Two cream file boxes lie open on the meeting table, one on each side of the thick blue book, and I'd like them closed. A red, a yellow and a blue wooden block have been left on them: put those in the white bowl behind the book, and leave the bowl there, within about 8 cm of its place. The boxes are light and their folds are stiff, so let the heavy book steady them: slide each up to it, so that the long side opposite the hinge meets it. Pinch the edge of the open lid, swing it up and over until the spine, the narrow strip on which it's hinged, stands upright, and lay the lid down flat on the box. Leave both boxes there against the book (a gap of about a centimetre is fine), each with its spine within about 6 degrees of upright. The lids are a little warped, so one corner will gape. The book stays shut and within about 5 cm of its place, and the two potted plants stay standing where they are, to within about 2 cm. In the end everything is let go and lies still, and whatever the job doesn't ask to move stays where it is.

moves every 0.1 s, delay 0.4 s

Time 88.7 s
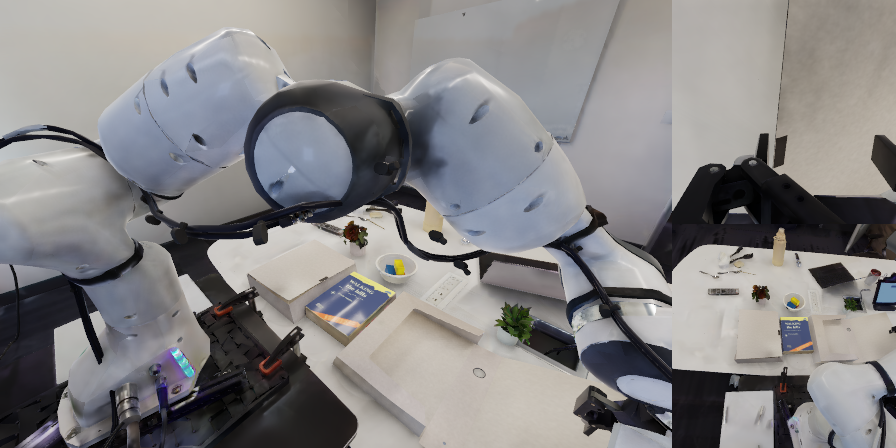C526 R610636309512598517426497568077e500516322

hold
hold
R498499501
R498500501
R497500501
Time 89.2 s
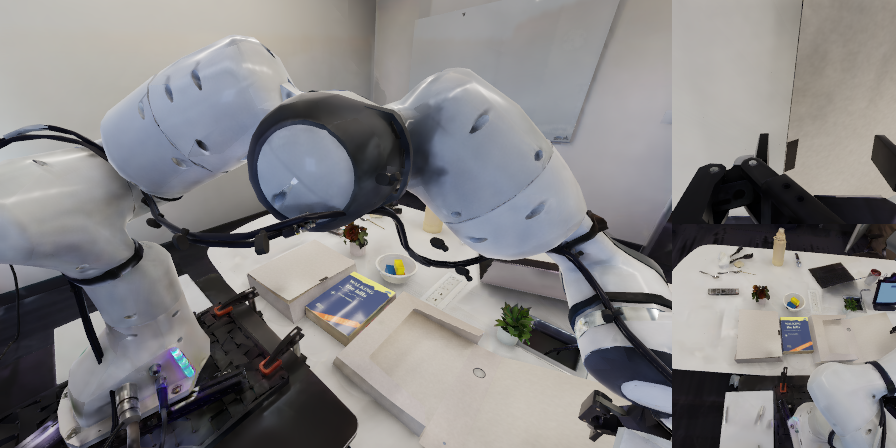C526 R612636307513598516427499569077e501518322

R497500500
R497500500
R497499500
R498499501
R498498501
R499497501
R499497501
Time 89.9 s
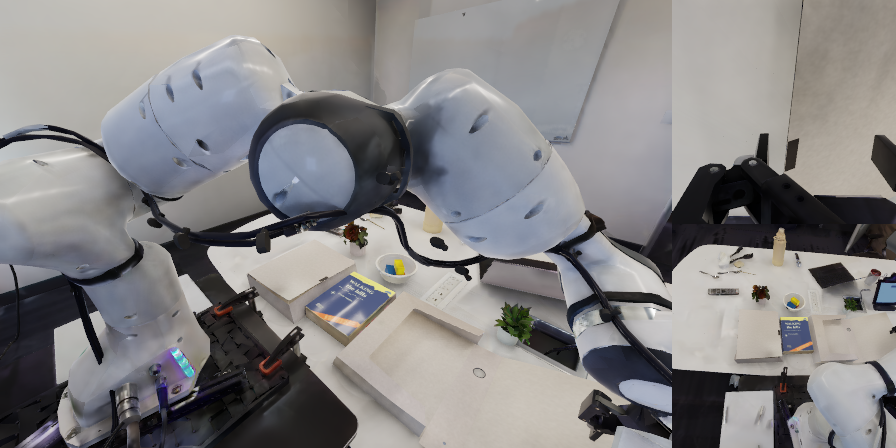C526 R612636308514598515427499569077e501518322

R499497501
R499498501
hold
hold
hold
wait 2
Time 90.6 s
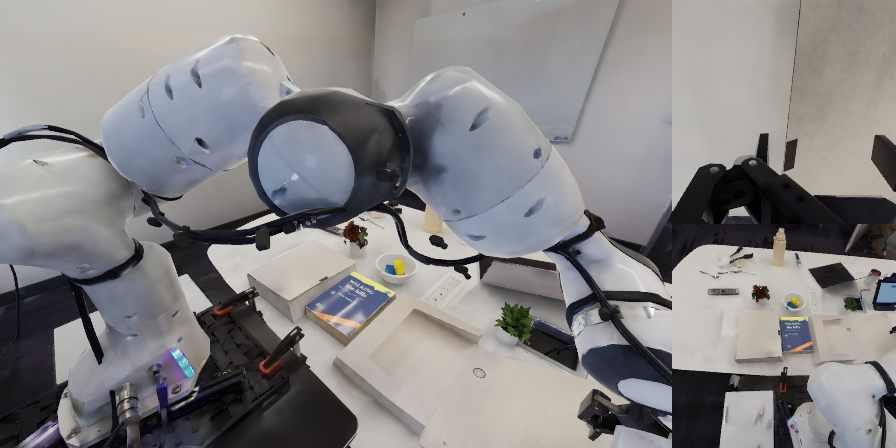C526 R612636308513598515428499569077e501517322

R503513502
R505525504
R507533505
R510538505
R513535503
R515529501
R508508505499501500492
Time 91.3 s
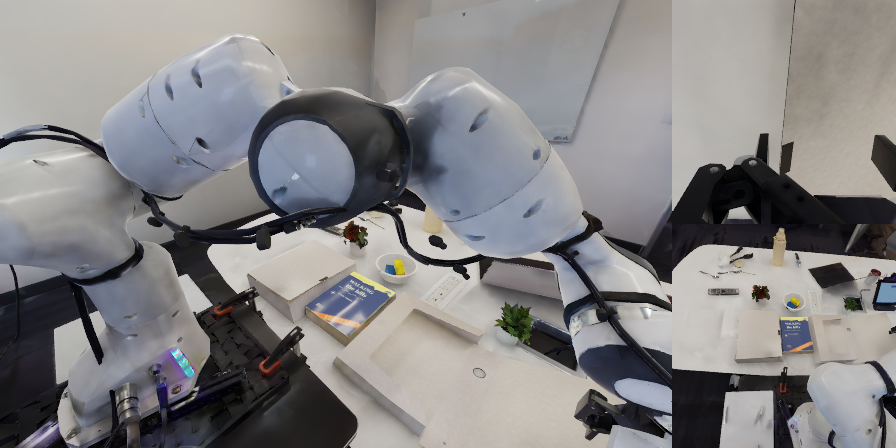C526 R611638308512598515427498569077e501518322

R500490510498501502492
R494473513497501504480
R486463516496500507487
R479457518496500510478
R472457521496501513487
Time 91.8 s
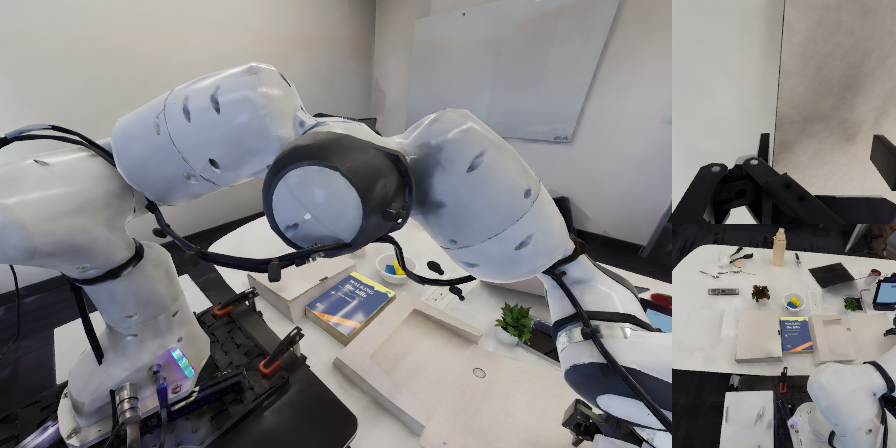C526 R610646310511598515427498569072e502523323

R468459522496501513480
R464463524496501514488
R462467526496501513484
R460470527496501514490
R458473528496501513486
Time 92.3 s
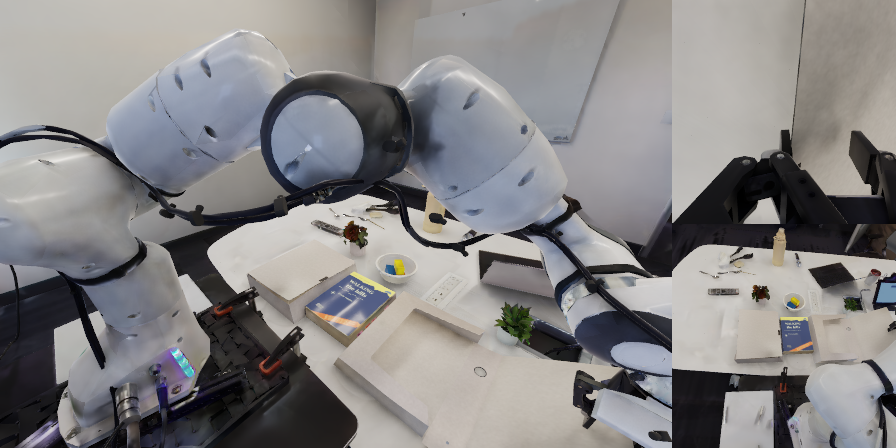C526 R608631315504599509428497570044e500512329

R457475528496501513492
R457478528495501513487
R457479528495501513494
R457482528495501512488
R457485528494501511494
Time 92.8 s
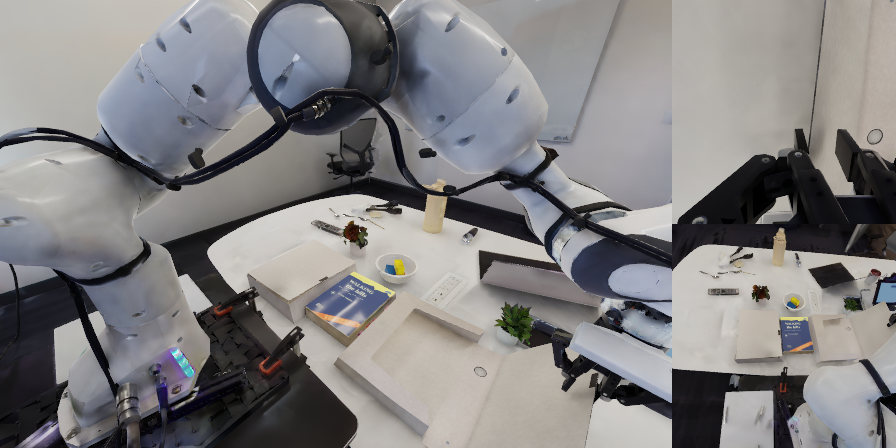C526 R598620324492600505430491571025e497501335

R459489527490501502485
R461492526486501493491
R461495528483500487492
R458496531483500483500
R456500532483500482500
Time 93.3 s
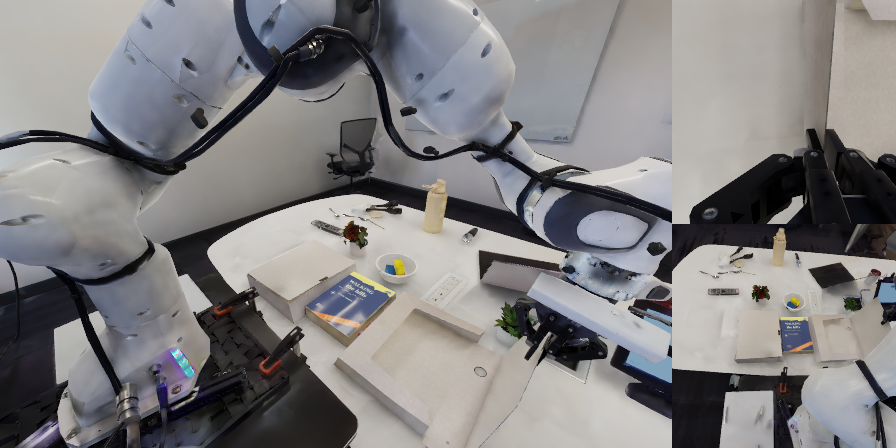C526 R585614335480598499432487573009e492491342

R455503532483500482500
R456504532483500482498
R458504532484499482498
R461503532484499482498
R464502533484499481498
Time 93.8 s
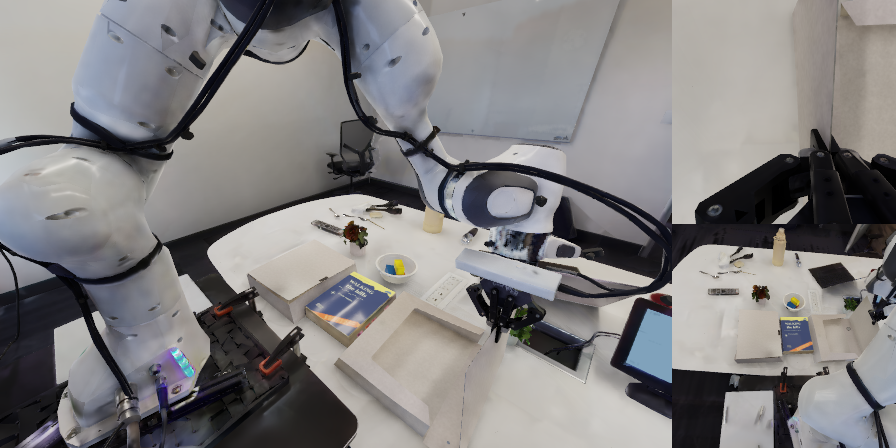C526 R572614347499597476433518573003e479478357

R464504534483499482498
R465509534483499482498
R467516533482499481498
R470521532481499481497
R473526531480498480497
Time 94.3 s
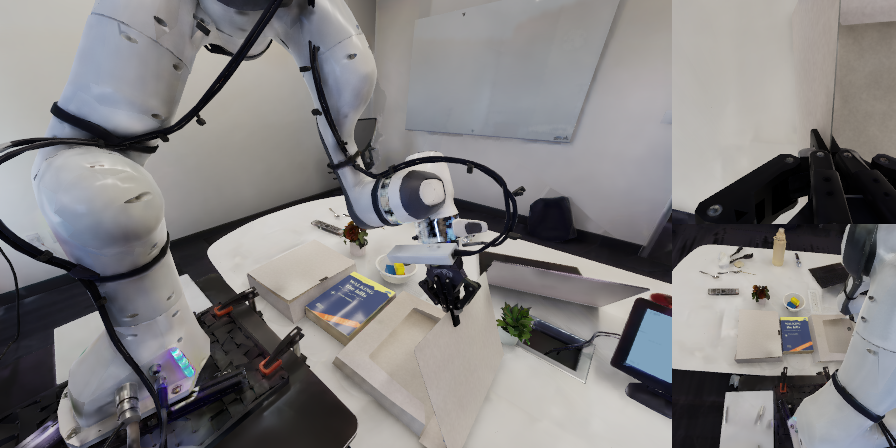C526 R559615357519588457441545566003e467475374

R475528531479498480497
R477530531479497480497
R480531531478497480497
R484533532479497480497
R485537532479497480497
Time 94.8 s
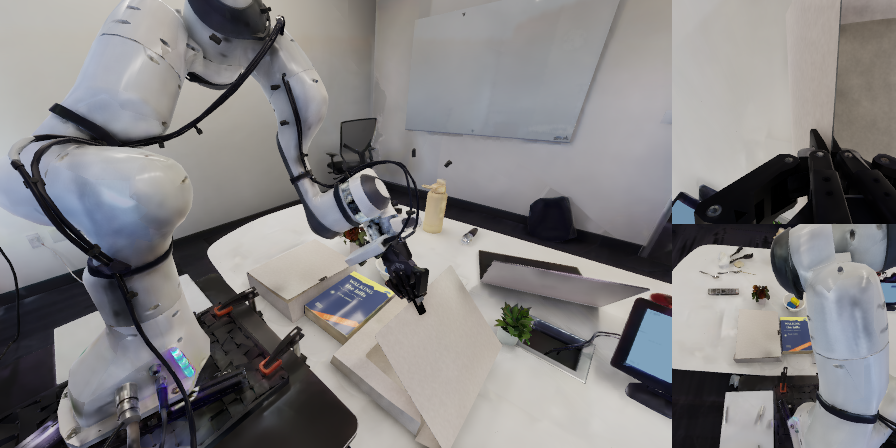C526 R545619367536571440455570555004e448484396

R488533531482498483497
R489529530485498486497
R489522530490498490497
R489515530493499493497
R487510531496499496497
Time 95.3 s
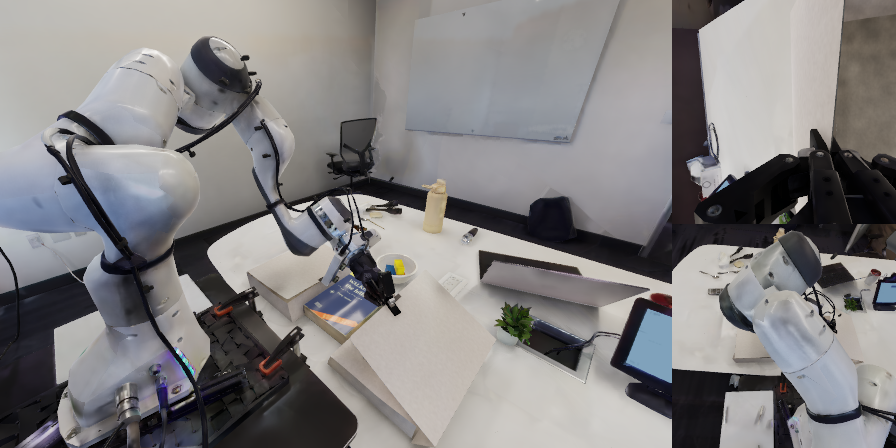C526 R535628375551544426474590535003e431504413

R485506533498499498498
R483505533
R481505532
R485505528
R490505523
